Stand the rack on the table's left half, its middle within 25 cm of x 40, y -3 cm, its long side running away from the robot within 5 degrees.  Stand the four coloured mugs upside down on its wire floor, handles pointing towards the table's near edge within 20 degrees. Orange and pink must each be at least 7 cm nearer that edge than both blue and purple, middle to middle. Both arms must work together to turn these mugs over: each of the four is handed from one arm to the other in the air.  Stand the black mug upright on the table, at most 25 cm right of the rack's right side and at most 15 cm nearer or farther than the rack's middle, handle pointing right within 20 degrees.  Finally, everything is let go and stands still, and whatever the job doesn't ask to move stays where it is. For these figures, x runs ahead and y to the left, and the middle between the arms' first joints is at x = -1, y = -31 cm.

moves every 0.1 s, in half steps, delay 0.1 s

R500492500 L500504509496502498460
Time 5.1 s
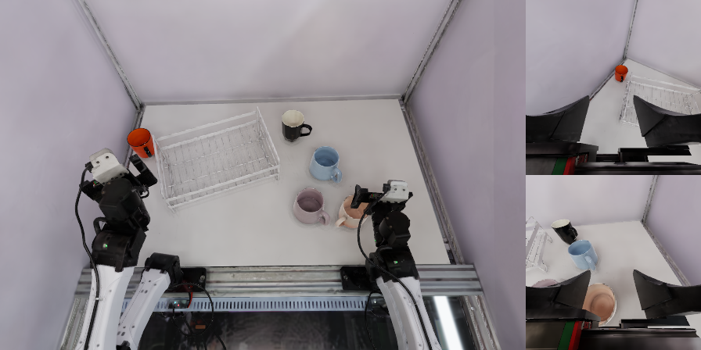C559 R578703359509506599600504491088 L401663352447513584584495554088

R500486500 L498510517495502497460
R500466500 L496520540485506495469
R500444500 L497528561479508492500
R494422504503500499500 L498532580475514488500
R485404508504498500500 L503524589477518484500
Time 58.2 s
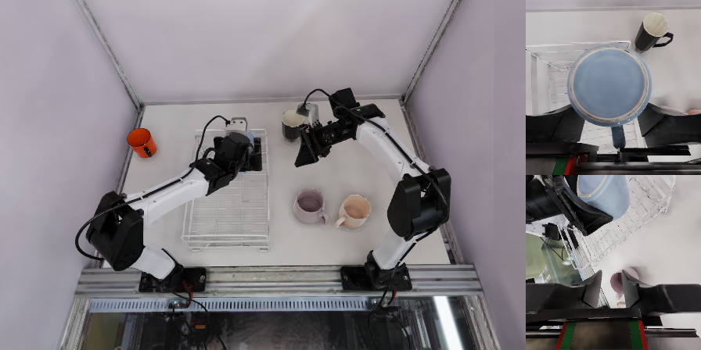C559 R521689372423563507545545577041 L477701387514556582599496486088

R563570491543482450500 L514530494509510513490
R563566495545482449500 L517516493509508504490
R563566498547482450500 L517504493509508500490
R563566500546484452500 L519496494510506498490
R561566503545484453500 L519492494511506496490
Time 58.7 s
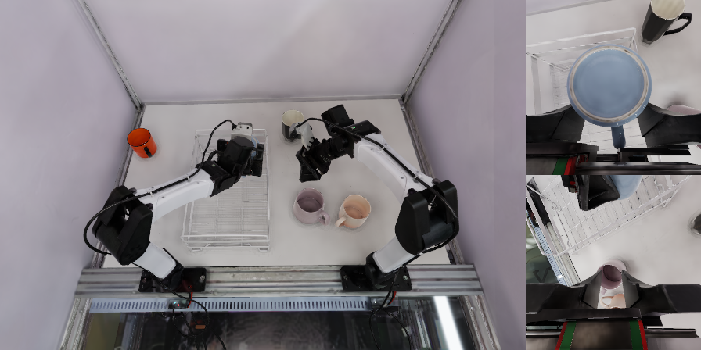C559 R524699366434575512536517592041 L477705388512557581599503484088

R557550511535492461500 L517494493508506497490
R554546518528498467500 L518496491508506497490
R551542523523502471500 L515496492507504499490
R549546518518504473500 L512490495506504496490
R547542514514504476500 L504488500506500496490
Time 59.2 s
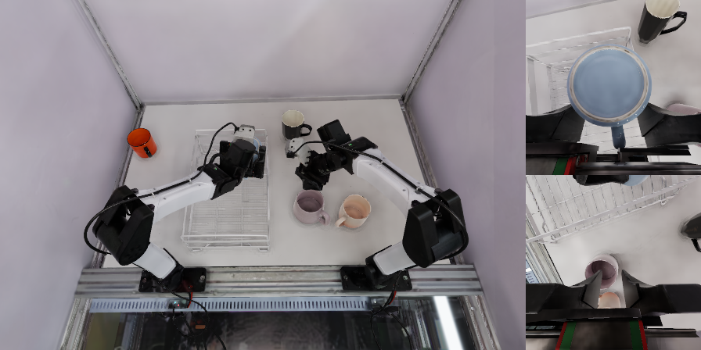C559 R526706365441578518529500596041 L479706387514556582598503481088

R545534513513506478500 L498488504
R544530515510508480500 L497488501
R543530512509508482500 L497490501
R543532512507510481500 L498492499
R544534511504510482500 L498494499
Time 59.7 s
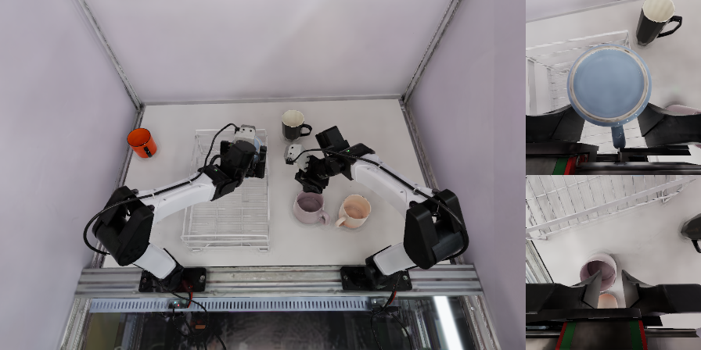C559 R526710366442579520527496596041 L480705387514554583598503481088

R541526512504510482500
R541520512504510482500
R541518512504510482500
R543520508503510481500
R543520508502510483500
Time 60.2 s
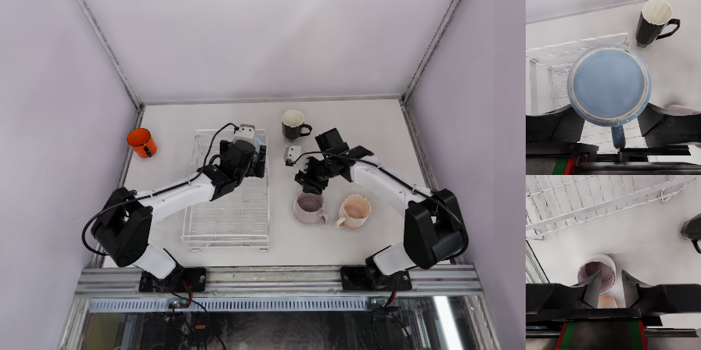C559 R526711366442579522527494596041 L479704387514553583598502481088

R544520506500510482500
R539518506502508483500
R533512505500508487500
R526510502498506490500
R519506498496504494500
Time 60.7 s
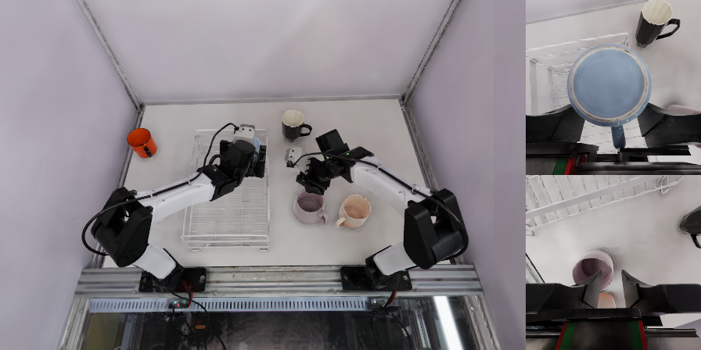C559 R530713367447581524529491595041 L479704387514553583598502481088

R509504496
R503502495
hold
hold
R496498500
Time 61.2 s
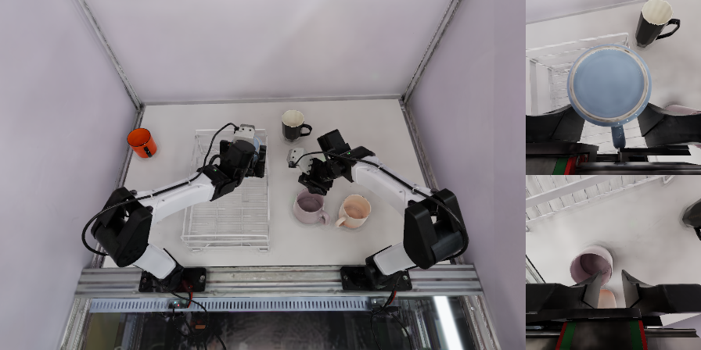C559 R532714367450583524530491595041 L479704387514553583598502481088

R496498500
R496498500
R497498501
R496498500
R497498501
R497498501
R498512504502502501500 L496512503
R500526504502506501500 L493524505501498503490
R501546507502506501500 L493550505
R500556509502508501500 L495564506
R496554516504508502500 L497570510503500504490
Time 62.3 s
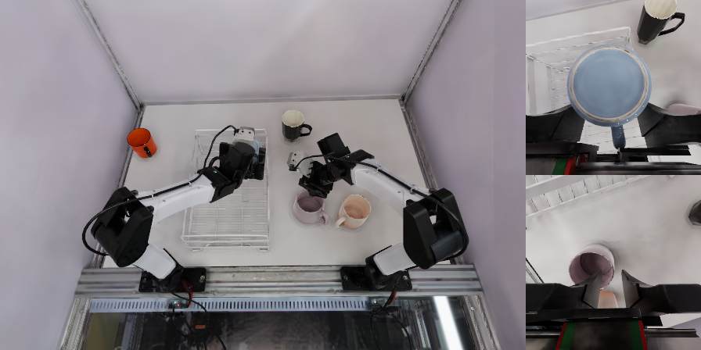C559 R532719365450583523530492595041 L478709386514554583598503481088

R496542518504508502500 L501564512
R497530519504506502500 L502550514
R497518519504506502500 L504536515507498499490
R497516514504506502500 L504528515508498497490
R499520511 L502526514505498498490
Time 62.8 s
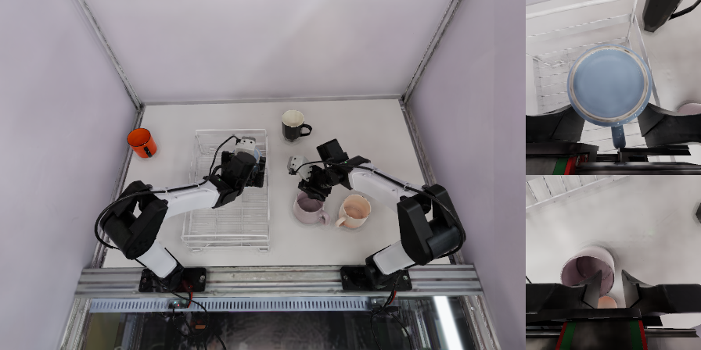C559 R532723367449582525531491595041 L478718386513555582598504481088

R501520507 L499526511
R501518507 L499522511
R501514507 L498524508
R501514507 L496528507
R502514505498506499500 L496528507
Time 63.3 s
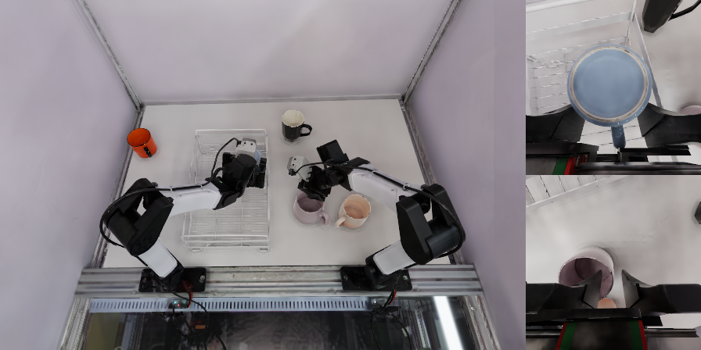C559 R532724367449582526531490594041 L479720386514554583598504481088

R502514505498506499500 L495524506
R503514504 L496518507
R503508504 L496518504
R502502505 L496518504
R502500505 L496518504
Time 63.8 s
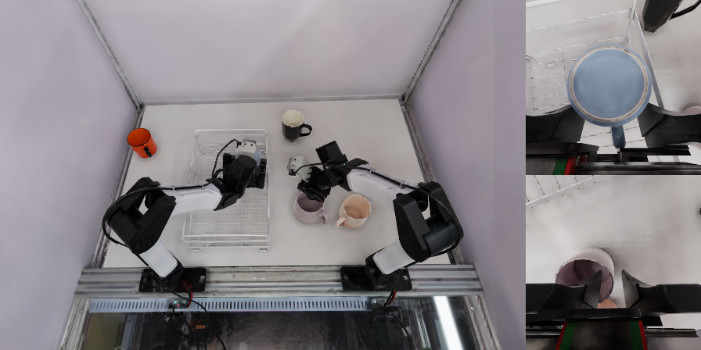C559 R532726367450582526533491594041 L479721387514553584598503481088

R501500503 L494518504
L493516501
L493516496
L492516494
L492514494
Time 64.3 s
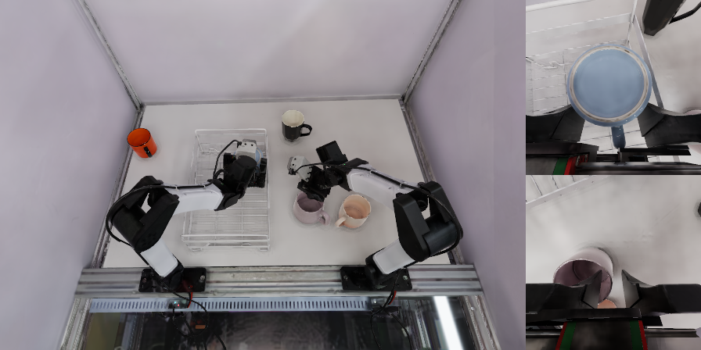C559 R532726368450582526534491594041 L479722388514551585598504482088

L492514494
L494514495
L494514495
L494514495
L494514495
L494514495
L494512495
L494512495
L494512495
L494512495
L495512493
L495512493
L495512493
L496510494
L496512494
L496510494
L496510494
L496510496
L496510496
L496510496
L496510496
L496510496
R500498500500498500460 L496510496496500503514
R500498500500498500460 L496510496
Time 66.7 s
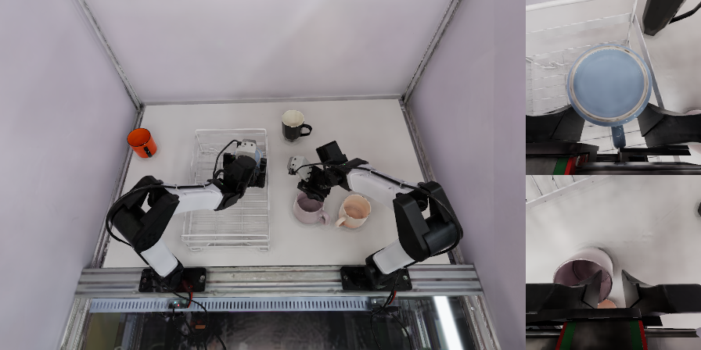C559 R532726368450582526534491594034 L479722388514551585598503482088

R500498500500500500472 L496510496
L502496501
L515476505507502495500
L516476504509504496500
R498492499 L517466502510502494500
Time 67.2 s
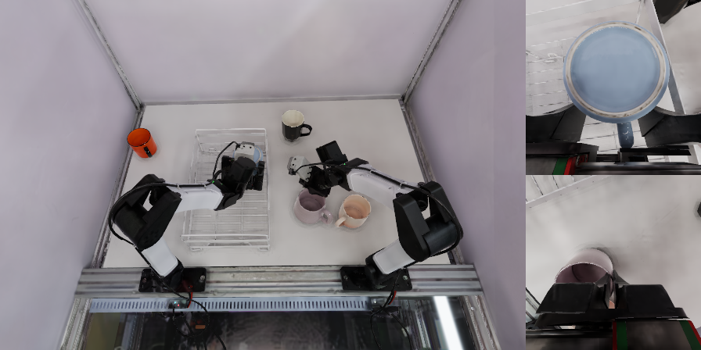C559 R532726368450583526534490594004 L476726387511556582598506483088

R498484499 L516456499511502492500
R498462499 L510444485510502494500
R500440500 L506430470510502494500
R498410504 L505414453511502492500
R493384514507500504496 L504406446511500492500
R489370517511500510496 L498406441508498493500
R489370513510502512496 L495412437505496494500
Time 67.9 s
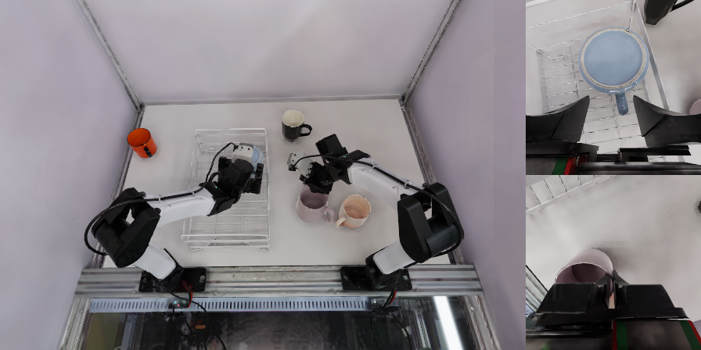C559 R532716368452585523534493594004 L476715378513555583598507480088

R486388506504504520496 L494412441504494488500
R481404506497508528496 L497406447504492484500
R471418510492512538496 L504392464503490470500
R460424514489516548496 L513376478503490457500
R449424517488516556496 L522376487504490446500
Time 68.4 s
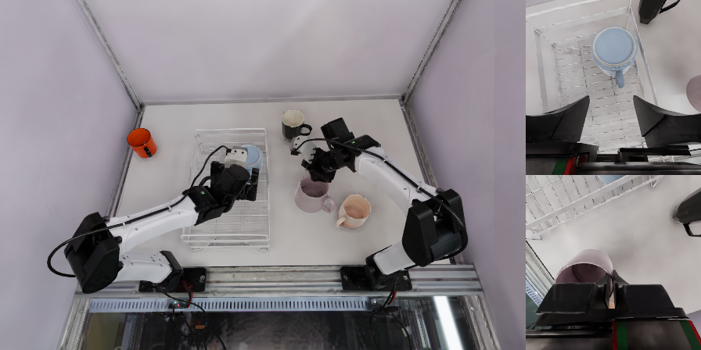C559 R532705369447582524538497592004 L473704367514556582598503481088

R442426523488516561496 L526382488502492438500
R437422531489516566496 L530392488501494436500
R432418538491516567496 L535396488500496433500
R431416540492516570496 L533394492501494431500
R431416535492516570496 L535392493500494428500
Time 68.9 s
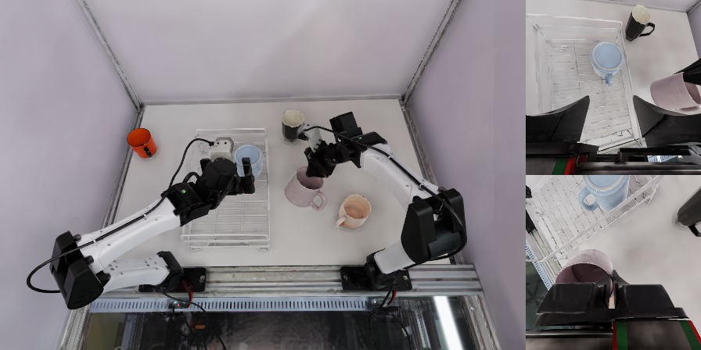C559 R527700372432569524549518585004 L475691364525553581596477486088

R433418532491516572496 L535392493501494427500
R437426527488514570496 L534392495502494425500
R439426523486512569496 L533394492503494426500
R440420526488512570496 L532394494504494424500
R442416527489512571496 L534396495504494424500
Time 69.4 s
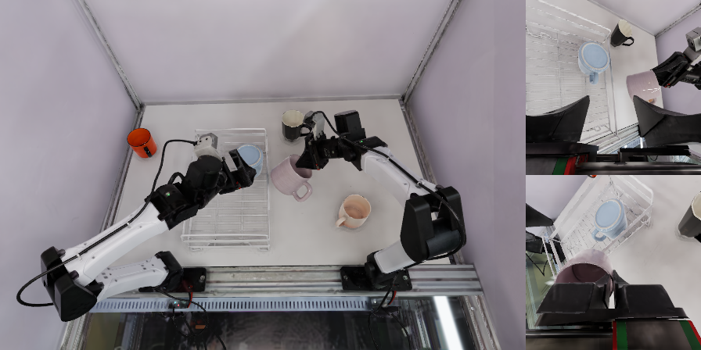C559 R518694378417546531552544574004 L478680360538546580583444493088

R445414526491512572496 L534400495505494422500
R446410527492512570496 L532412494504494424500
R448406528494512571496 L530416493504496424500
R449400526497512570496 L529416492505496422500
R450396524498514571496 L529412490506496420500
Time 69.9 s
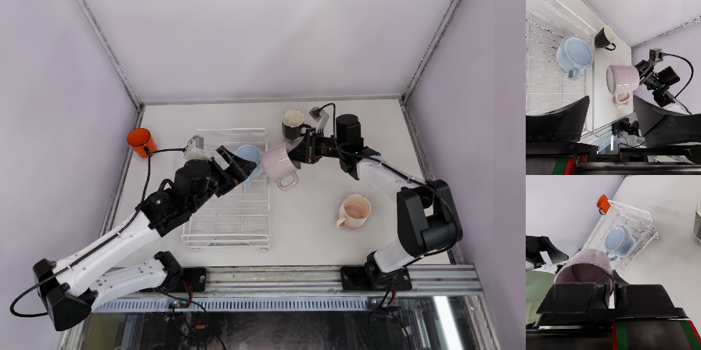C559 R512690383411526539545566560004 L481674359545536582563422500088

R450394520500514572496 L529414490507496419500
R453390523500518572496 L529414487507496419500
R461390525501520570496 L530422488507496419500
R467388526502522568496 L530426488509496419500
R480394517509518554496 L522426495511496434500
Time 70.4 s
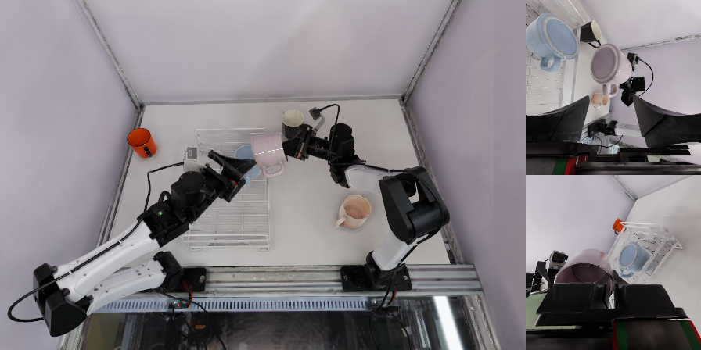C559 R503685388412502548527585545004 L485673357551522583530405506088

R490402511514514545496 L521426508512496444500
R499410506515512537496 L520422514514498453500
R500418504517510533496 L521430517514498458500
R499428502515508528496 L520444514511500465500
R499434497515506523496 L516446512511500470500
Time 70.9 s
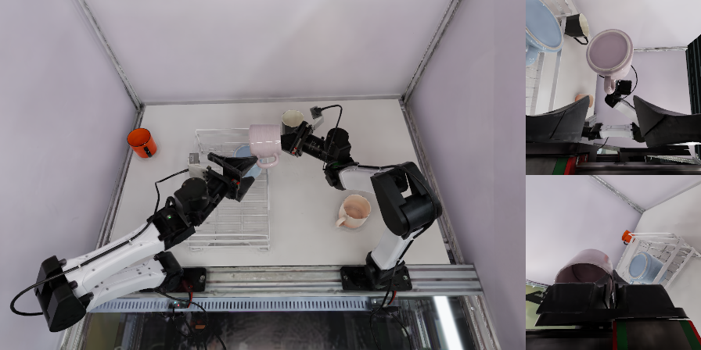C559 R501680390415493552518589542004 L488671358552513584514401507088

R502436496516506521496 L514442512512500472500
R504436496519504521496 L514438512513500473500
R504436496520504519496 L512438512514502476500
R504438496520504519496 L509440509513502478500
R503442495519504516496 L504436506513500478500
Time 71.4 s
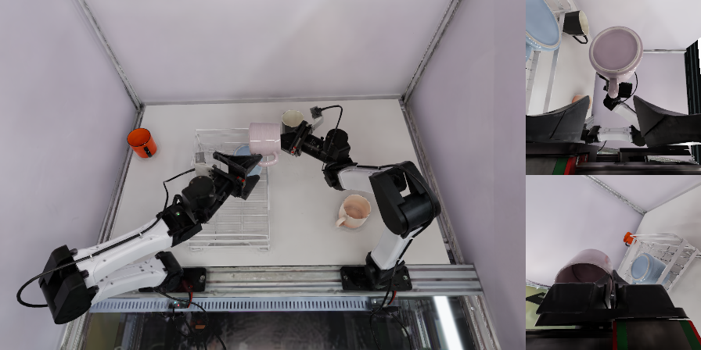C559 R500679390416490554516590542004 L490673361552513585511401508088

R503448495518502513496 L503434499513502478500
R503454495517502511496 L503436499512502479500
R503462495514500507496 L503438499514502480500
R503470495513500506496 L503438499514502480500
R503478495509500504496 L504440497513502482500
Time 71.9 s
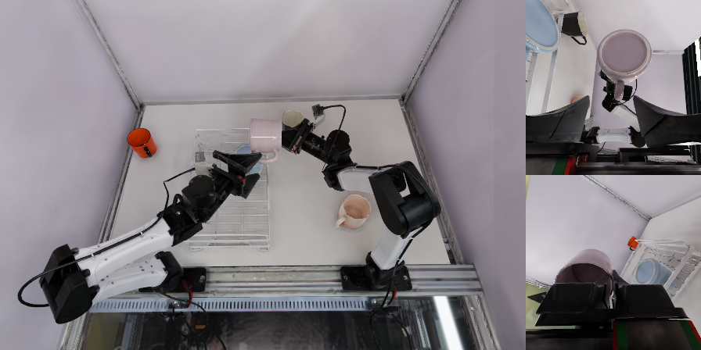C559 R500674390417483554512588546004 L491671362552510585509401507088

R502484496505500503496 L504450497510502485500
R501492498 L501460498508502488500
L501468498506502492500
L501480498504500496500
L500492500
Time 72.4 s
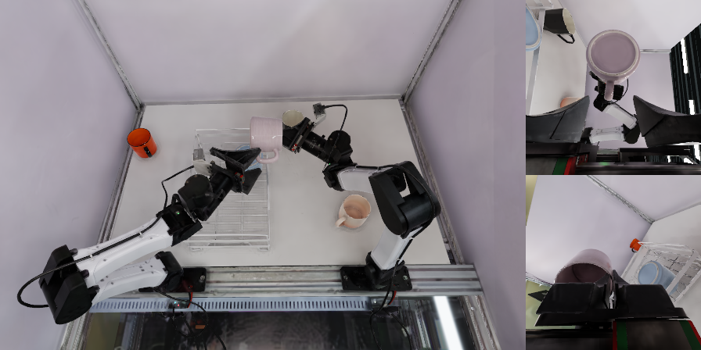C559 R500672390418480553510587548004 L491665361553503585502400502088

hold
L499506502
L500506500
R499506502 L500506500
R500506500 L500506500
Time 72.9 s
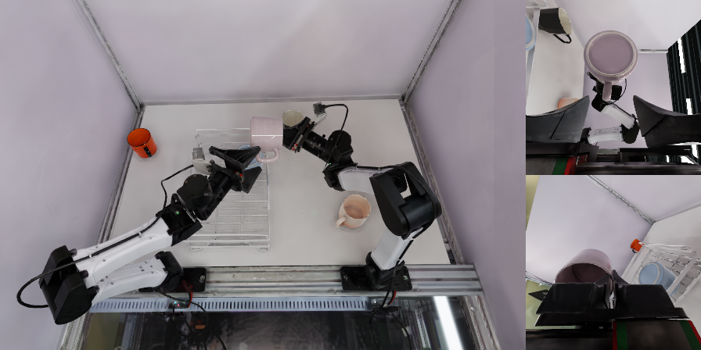C559 R501672389418480553510587549004 L491664361553502585501400501088

R499506502 L499506502
R499506502 L499506502
R499506502 L500506500
R500504500 L502506501
L500506500
L500506500
L500506500
L502504501
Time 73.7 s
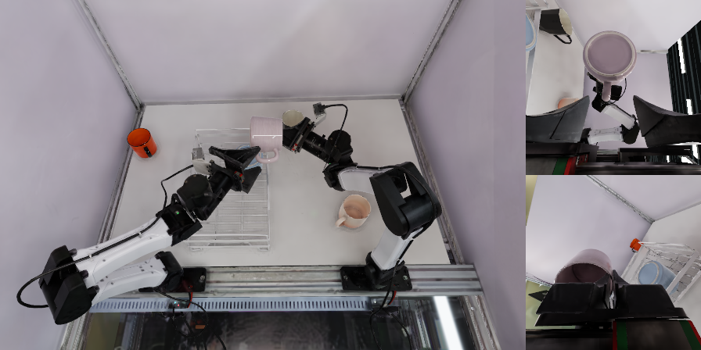C559 R501672389418481553511587548004 L491664361553502585501400501088

hold
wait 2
L504504509506502501500
L508504515513502502500
L522504533519504503500
L528502547524504505500
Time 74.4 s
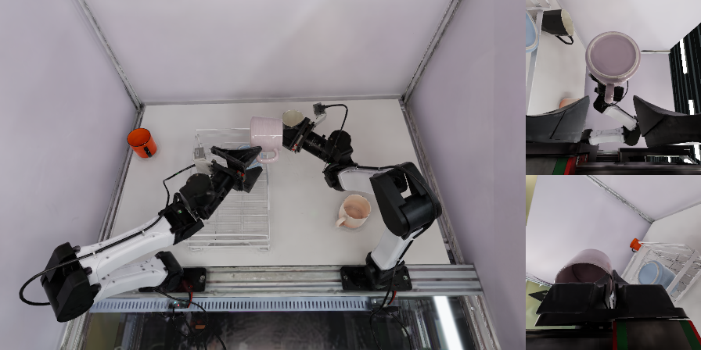C559 R501672389418481553511587548004 L492666364553502585503400501088

L533496554521506504500
L534480548520506501500
L531454537519506494500
L524454532517504493500
R498498495 L517468529513502495500
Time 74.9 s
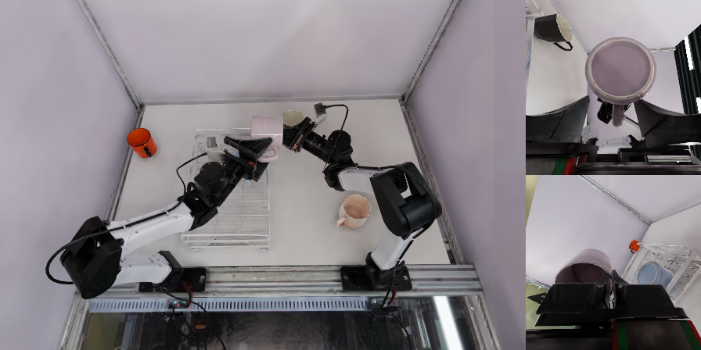C559 R501672390419481555511588547004 L499668374554499584505400496088

R498498495 L514478525510502498500
R497498496 L510484521509502500500
L508486520509502500500
L505490518506502501500
L506492519506500501500
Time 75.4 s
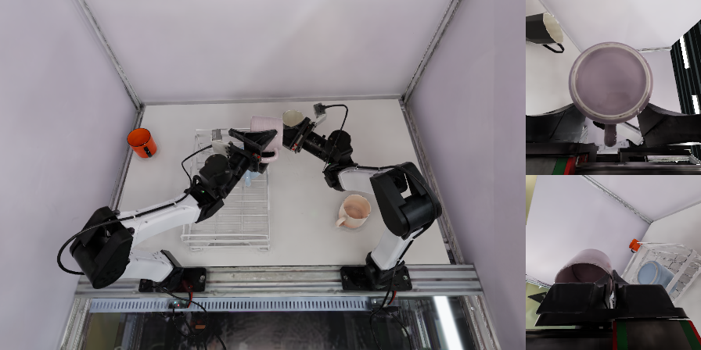C559 R501673390418481555511588547004 L502666377555497584503400494088

L506492519
R499496497 L505494518
R496498496 L500494513
R493498492 L497494510
R491498491 L496494509
